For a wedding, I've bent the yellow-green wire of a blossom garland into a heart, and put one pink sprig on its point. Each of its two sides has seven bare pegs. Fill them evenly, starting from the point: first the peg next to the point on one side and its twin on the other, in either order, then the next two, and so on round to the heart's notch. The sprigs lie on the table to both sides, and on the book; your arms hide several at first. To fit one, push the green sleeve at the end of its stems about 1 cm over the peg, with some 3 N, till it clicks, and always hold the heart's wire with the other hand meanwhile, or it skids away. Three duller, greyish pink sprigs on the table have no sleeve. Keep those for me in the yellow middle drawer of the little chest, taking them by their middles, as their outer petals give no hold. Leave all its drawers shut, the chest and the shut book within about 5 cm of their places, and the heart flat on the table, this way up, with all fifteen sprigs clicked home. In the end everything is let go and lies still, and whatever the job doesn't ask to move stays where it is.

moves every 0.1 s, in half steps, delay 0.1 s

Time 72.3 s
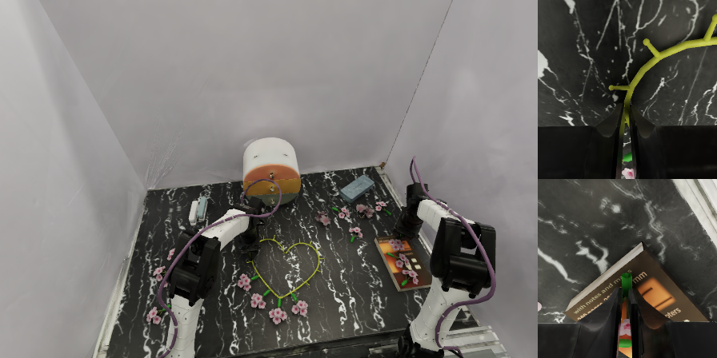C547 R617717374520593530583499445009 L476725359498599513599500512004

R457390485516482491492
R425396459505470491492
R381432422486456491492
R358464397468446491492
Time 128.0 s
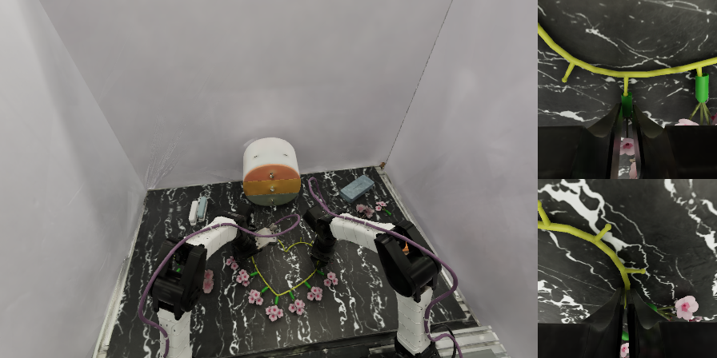C547 R538724350503599511591502458005 L471722355522597508529501404009

R500498500502496495497 L513498490
R500498500502496495497 L511496496
L503496501
L488496507
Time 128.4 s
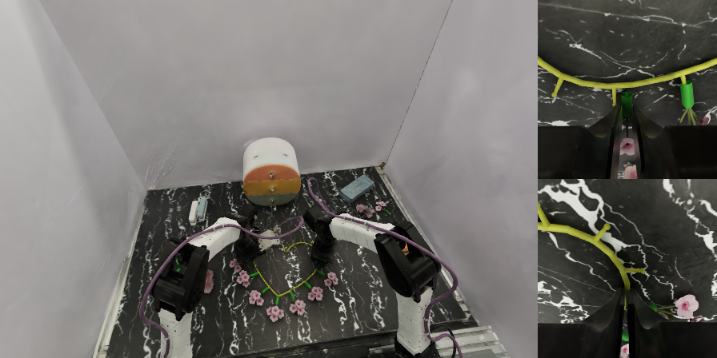C547 R538725350504599512591501458005 L474722352525597505526498404009

L484498509503496503492
L488498507
L488498507
L488496509
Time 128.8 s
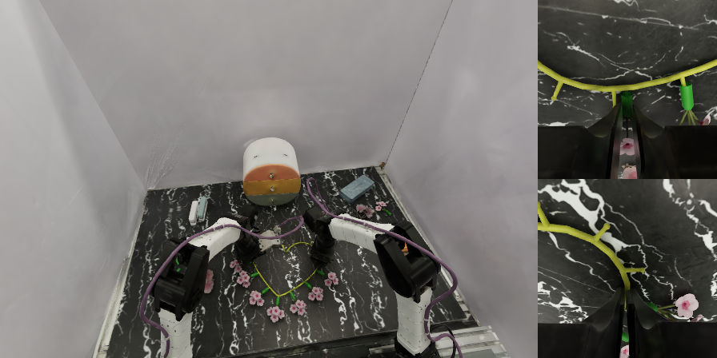C547 R538725350505599512591500458005 L474722352525597504527497404009

L490496508
L492496507
L492496507
R497498503 L495496509
L497494508
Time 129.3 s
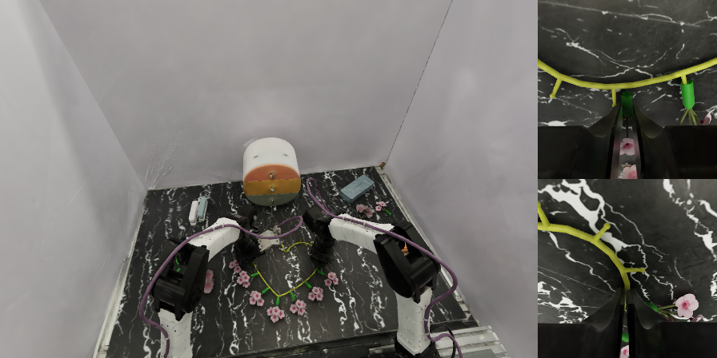C547 R539725350505599512591500459004 L473722352524597504528497404009

R496498501 L502494506
R496498501 L507494502
L507496502
L495494498500502506492
L483492494499500513492
L473490491498500518492
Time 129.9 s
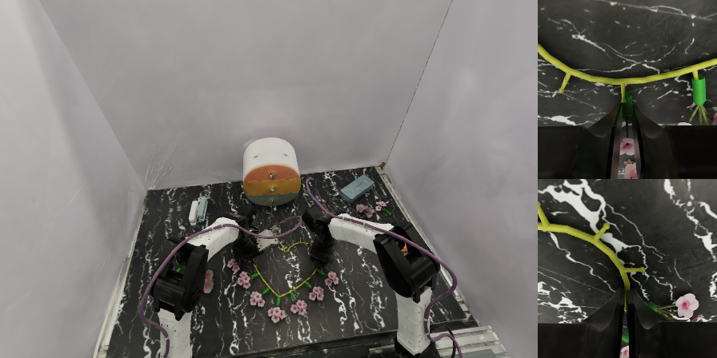C547 R539725350506599513591500459004 L472722353522597506528499404009

L468488489497500519492
L469486487496502517492
L473484487496502517492
L480484487494502513492
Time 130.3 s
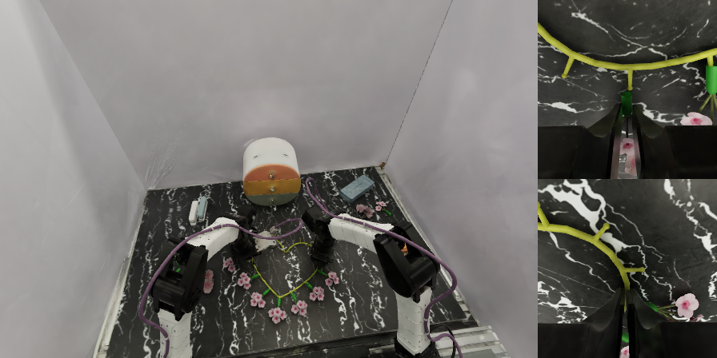C547 R539724350506599512592500460005 L468722352514599506529502404009

L483486490496504510492
L488488492497504508492
L493488494498504505492
L498488494
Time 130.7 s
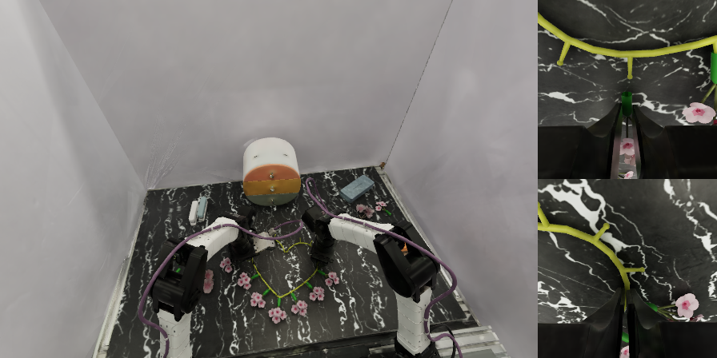C547 R539724350506599512592500460005 L465722352510599506529502404009

L500488494
L500490496
L500490496
L500490496
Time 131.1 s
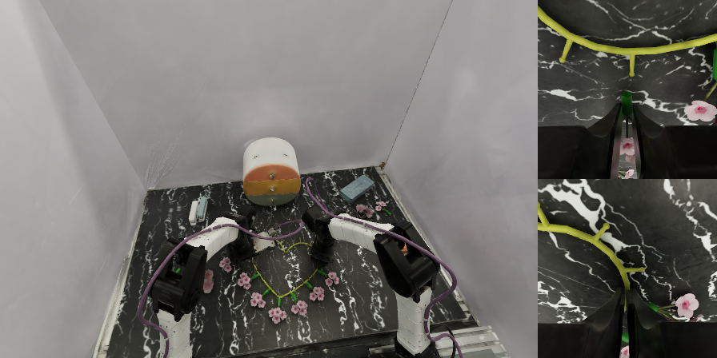C547 R539724350506599512592500460005 L465721352509599506529503404009

L501494497
L501496497
hold
hold
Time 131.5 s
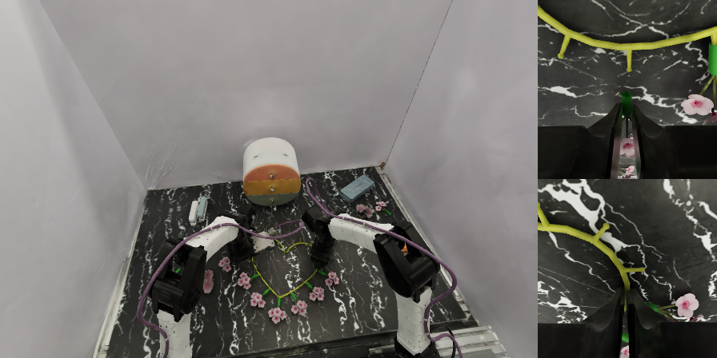C547 R539724350506599512591500460005 L465720351509600505528502404009

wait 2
L503488501
L504476500499500498492
L509468501
L513466499499500496492
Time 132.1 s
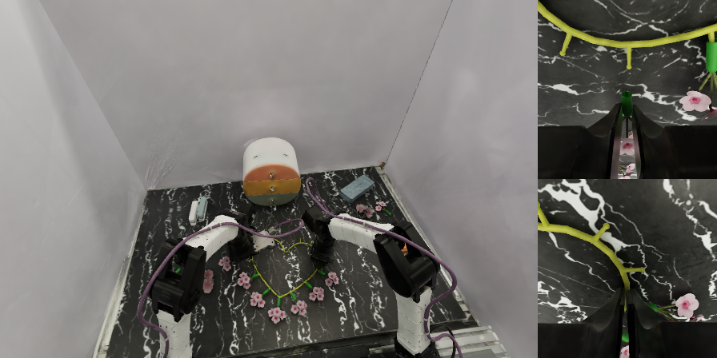C547 R539724350506599512591500459005 L465718352509600505528502404009

L516484498
L518500497
L517522493496498495492
L515536494496498495492
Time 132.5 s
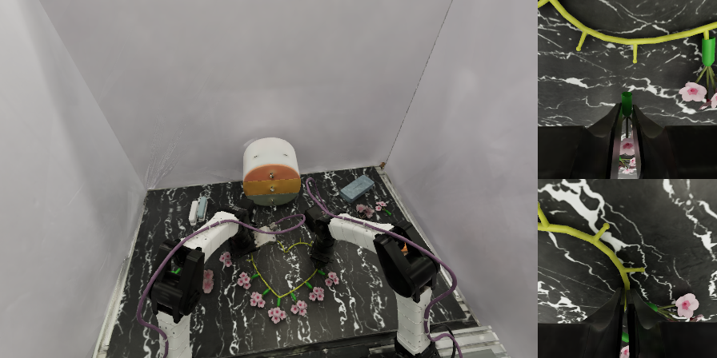C547 R539724350506599512591500459005 L466714353509599507527504404009

L512542493494498496492
L512546491494498496492
L512548491493498494492
L513550490493498494492
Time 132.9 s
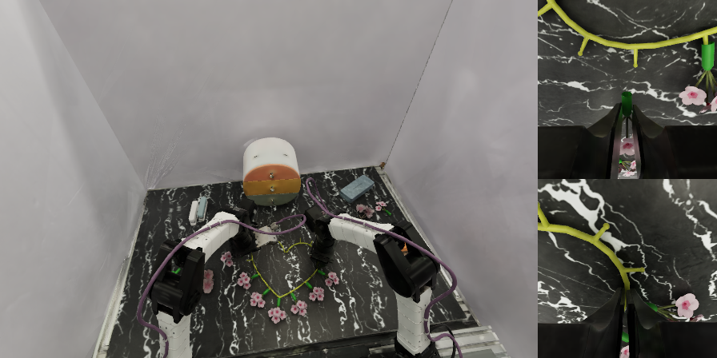C547 R539724350506599512591500459005 L467715354510599508527504404009

L511546489491498495492
L509542490492498497492
L508540488492496497492
L506540489490496497492
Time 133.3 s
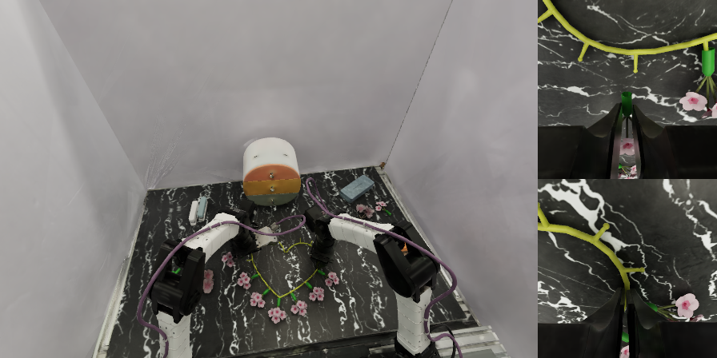C547 R539724350506599512591500459005 L468716354512599508527505404009

L506540487490496497492
L506540487491496499492
L504536488491498499492
L503528490494498500492
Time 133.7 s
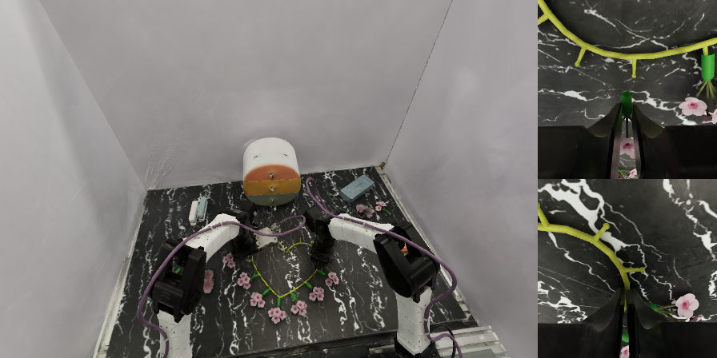C547 R539724350506599512591500459005 L468718353513599507527503404009

L503514497
L504502499
L503496501
hold
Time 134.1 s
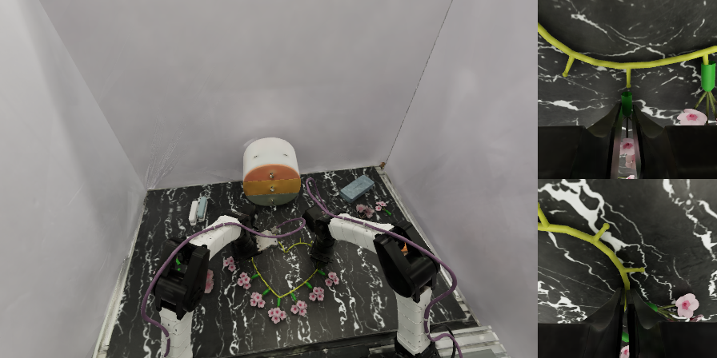C547 R539724350506599512591500459005 L469721352513599505528501404009

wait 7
L510496503500500494492
L520496507502498488492
L523496508501498487492
L524496512503498486492
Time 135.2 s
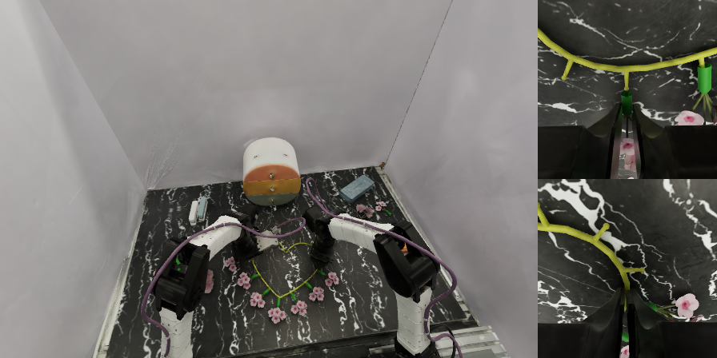C547 R539724350506599512591500459005 L470721352515599504528500404009

L525496514505498485492
L526496516505498485492
L518496512504500490492
L507496508502500495492
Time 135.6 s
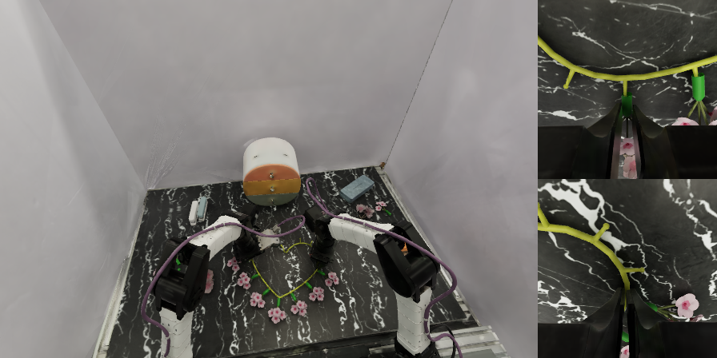C547 R539724350506599512591500459005 L472721352519598504529499404009

L504496505
L504496505
L504496505
L504496505
L504496505
L504496505
L504498505
L504498505
L504498505
L504496505
L504498505
L503498503
L503498503
L503498503
L501498504
L501498504
L501498504
L501498504
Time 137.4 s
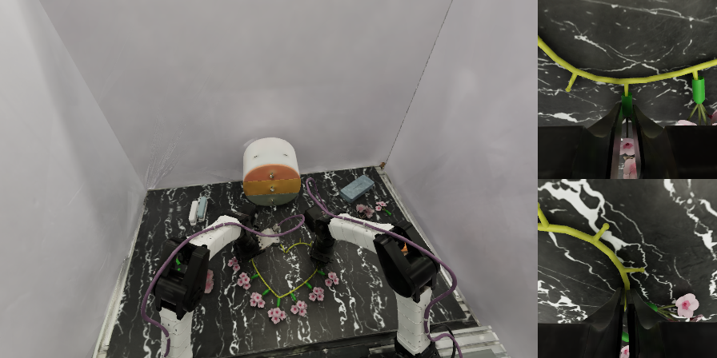C547 R539724350505599512591500459005 L473721353521598505529498404009

L501498504
L514496507502500493492
L525496509503500486492
R474514493496496512497 L556484523509504473492
R449528486490492523497 L586472537516508459492
R416520484491486538497 L618458543522514446492
R381514483491478553497 L650444552527522431492
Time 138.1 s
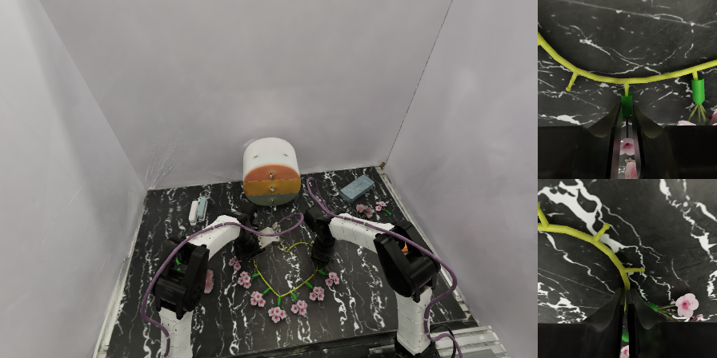C547 R539725350506599512591500459005 L473721354523597506529499404009

R372510482491476559497 L658440551527524427492
R363508481492474561497 L663436547527526427492
R365506480492474561497 L660436540524526430492
R366506482494474561496 L659438532520528432492
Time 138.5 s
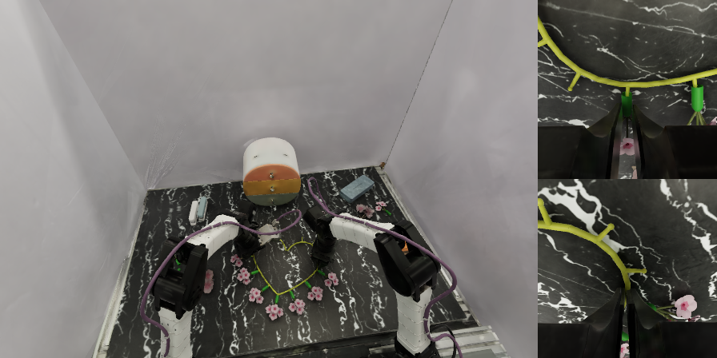C547 R539725350504599511591501458005 L474720358527596510530502405009

R366506482493474559496 L656442524517528435492
R366506482493474559496 L656448518515528436492
R366506482495474558496 L653454510514528437492
R368506481495474558496 L652460509512528437492
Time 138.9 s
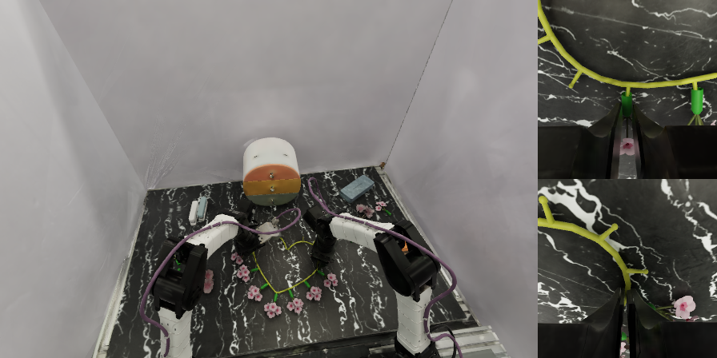C547 R539725350504599510591501458005 L475720359528595513531504405009

R393512485494480545496 L628464503507524448492
R417518486496484534496 L602468496503518460492
R437520486495488526496 L582478489499516470492
R454524488496490517496 L561486480496512480492
R468524489496492510496 L544490474493510488492
R482524488497494503496 L529496469490508496492
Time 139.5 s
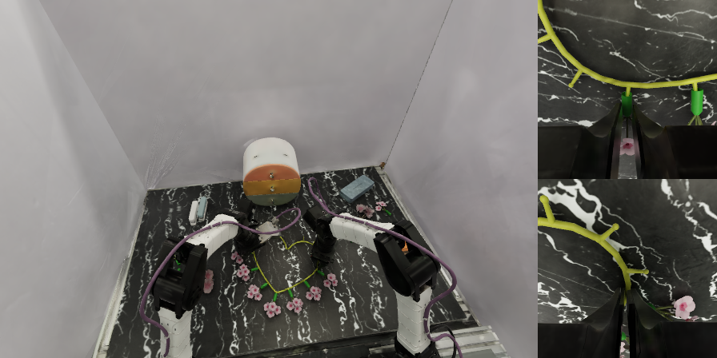C547 R539725350504599510591501458005 L475720360528595513531504405009

R490518491497496499496 L518500463487506501492
R498512494500498496496 L506502461487506505492
R499504498502498495496 L503504464488504507492
R498498501505498496496 L497506465488504509492
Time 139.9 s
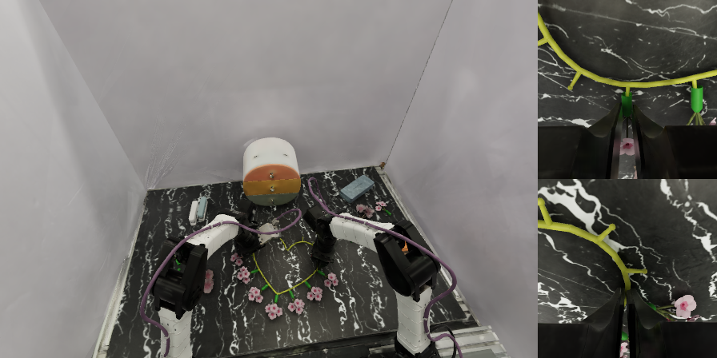C547 R539725350504599510591501458005 L475720358527596510530502405009

R496498500 L498506468490504508492
R496498500 L499506475492504507492
R496498500 L499506477492502507492
R496498500 L499506477492502507492
